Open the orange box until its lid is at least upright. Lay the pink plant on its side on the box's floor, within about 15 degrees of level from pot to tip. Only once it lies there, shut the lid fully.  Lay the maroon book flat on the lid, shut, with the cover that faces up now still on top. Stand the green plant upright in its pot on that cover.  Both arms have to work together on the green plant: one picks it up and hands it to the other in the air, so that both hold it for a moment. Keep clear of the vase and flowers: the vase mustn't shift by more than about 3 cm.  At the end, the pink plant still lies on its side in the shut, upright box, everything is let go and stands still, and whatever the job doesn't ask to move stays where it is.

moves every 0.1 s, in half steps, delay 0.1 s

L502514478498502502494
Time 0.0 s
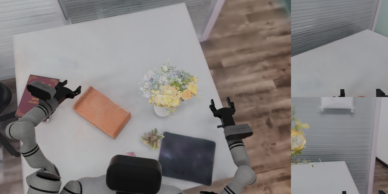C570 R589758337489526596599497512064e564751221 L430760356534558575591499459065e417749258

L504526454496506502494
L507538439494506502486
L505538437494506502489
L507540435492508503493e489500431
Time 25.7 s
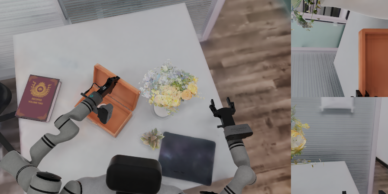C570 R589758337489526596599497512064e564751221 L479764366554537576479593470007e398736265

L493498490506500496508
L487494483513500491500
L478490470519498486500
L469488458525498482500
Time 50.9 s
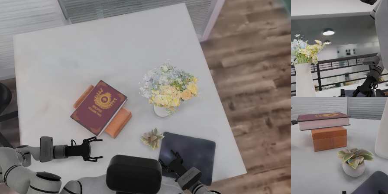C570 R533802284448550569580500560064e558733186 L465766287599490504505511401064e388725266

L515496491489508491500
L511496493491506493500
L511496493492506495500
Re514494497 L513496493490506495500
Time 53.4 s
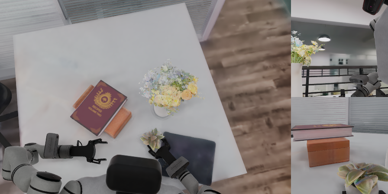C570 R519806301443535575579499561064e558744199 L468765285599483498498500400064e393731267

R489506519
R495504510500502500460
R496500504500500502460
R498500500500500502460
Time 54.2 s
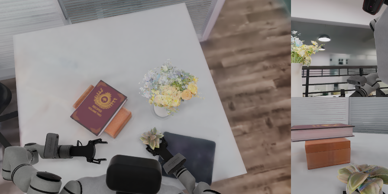C570 R517805305443534575580501560062e561744200 L468765285599483498498500400064e393731267

R495440492
R501450492e540472475
R502474494e533482487
R504494496
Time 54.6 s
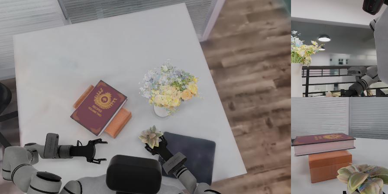C570 R516794303443534575580500561062e565741196 L468765285599483498498500400064e393731267

hold
hold
hold
R490486495500492500490
R481474487500484500490
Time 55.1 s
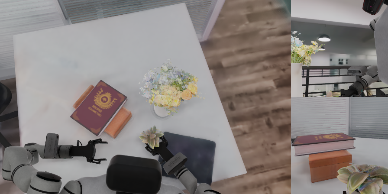C570 R516794303443534574579500561062e568740196 L468765285599483498498500400064e393731267

R472462480502472498490
R468456474500466498490
R464452473502462498490
R466452471502462498490
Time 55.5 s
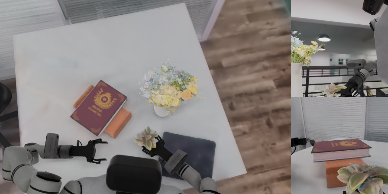C570 R510785299429534562566501575062e580737201 L468765285599483498498500400064e393731267

R466454473502462498490
R464456473502462498490
R466458473502464498490
R466458473502462498490
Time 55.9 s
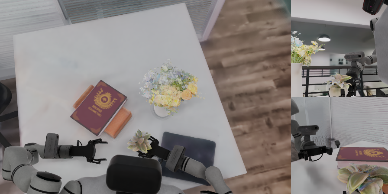C570 R502776293415534541544501590062e592734213 L468765285599483498498500400064e393731267

R466460475502462498490
R464460475502464500490e518496577
R464462475500466500490e508498576
R466464477500466500490
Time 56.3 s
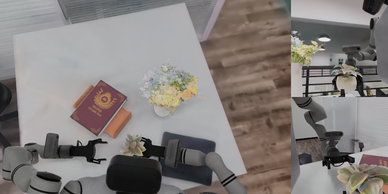C570 R494767287407535515516501599062e598732230 L468765285599483498498500400064e393731267

R473470482502472500490
R481478487502480500490
R489488493500490500490
R496496498
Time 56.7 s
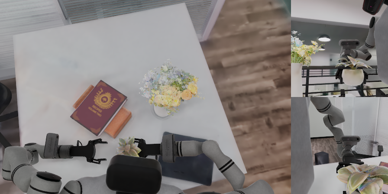C570 R490762284406535502502500600062e599731240 L468765285599483498498500400064e393731267

hold
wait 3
L520486498
L540472497
L548468500
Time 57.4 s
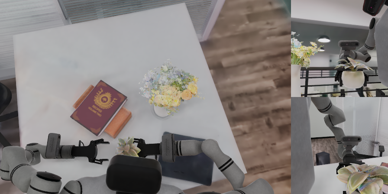C570 R490762284406535501501500600062e598731241 L473762284598482498497499400064e391729267

L552470502
L552480502
L544490503
L528496502
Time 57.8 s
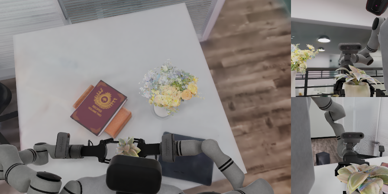C570 R490762284406535501501500600062e598731241 L484757283598482498498499400064e388724268

L520496502
L524496502
L516498503
L514498503
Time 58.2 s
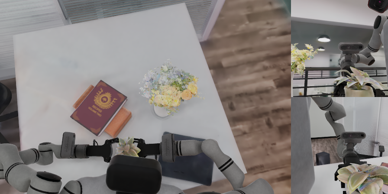C570 R490762284406535501501500600062e598731241 L487757283598483498498499400064e388724268

L516498501
L518496501
L512498501
L512498501
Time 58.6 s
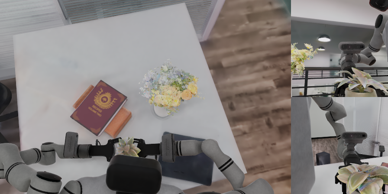C570 R490762284406535501501500600062e598731241 L490756284599483498498499400064e389725268

L514498501
L516496501
L512498499
L506498500502500500460
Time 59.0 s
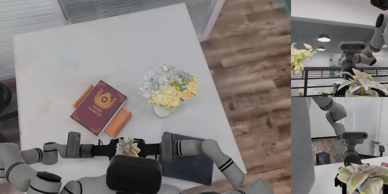C570 R490762284406535501501500600062e598731241 L492756284599483498498499400064e389725269

L502500500502500500460
L502500500500500500460
L502500500500500500460
L502500500502500500460
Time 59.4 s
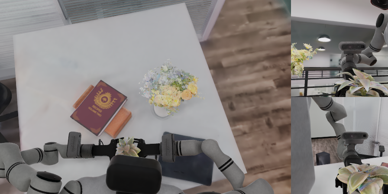C570 R490762284406535501501500600062e598731241 L493756284599483499498499400063e389725269

hold
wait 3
R500498500500500500514
hold
hold
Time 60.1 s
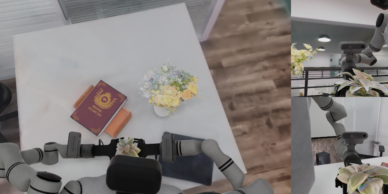C570 R490762284406535501501500600064e599731241 L493756284598483499499500400063e389725269

hold
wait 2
R522502500
R544502499
R562506499
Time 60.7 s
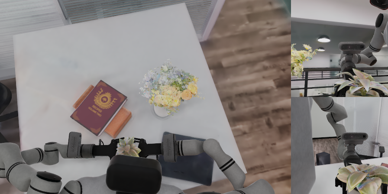C570 R492762284406534501501499600064e599730240 L493756284598483498498500400063e389725269

R570510497
R574512496 L491500517498492500490
R576512496 L483500533498486500490
R566510497 L481500536500484500490
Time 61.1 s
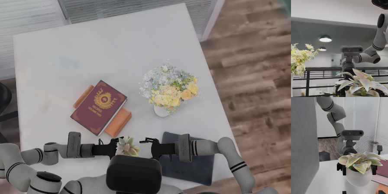C570 R508763284406534501501499600064e603727235 L492756287599483503503499400063e388725267

R550508496 L474500546500478502490
R538506495 L466500559498472502490
R530506498 L466502557498474502490
R518504497 L466502555500474502490
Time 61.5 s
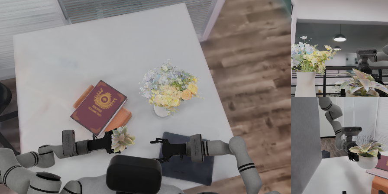C570 R516764284406534501501500600064e604725233 L486756297597484519519499402063e386724263

R508504497e496506494 L463502561500470502490
R504504498e496508494 L466502553498474502490
R500504496 L464504551498472502490
R500504496 L456504556500468502490
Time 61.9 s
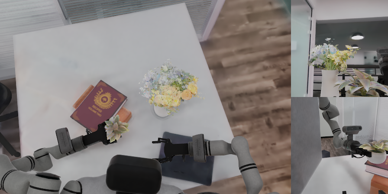C570 R517763284406534501501500600064e604725232 L480757307592486536536500407063e384724258

R502504498 L463506545498474500490
R502504498 L461506543498474500490
L454506548500470500490
L461506537498476500490
